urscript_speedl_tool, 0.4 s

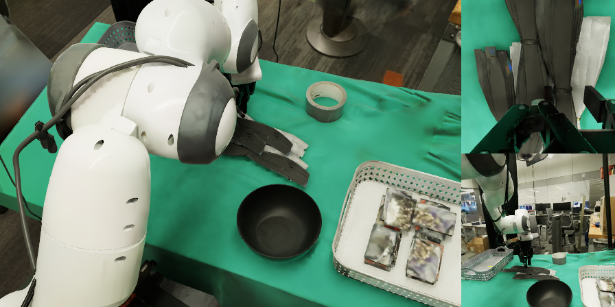R 18 930 738, 1 99 -11, 52 9 85, 35. Camera 961, 0 83 56, 100 0 0

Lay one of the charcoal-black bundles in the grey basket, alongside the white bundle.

speedl(in_tool([0.000, 0.000, 0.007, 0.00, 0.00, 0.00]), a=5)
rq_move(143)
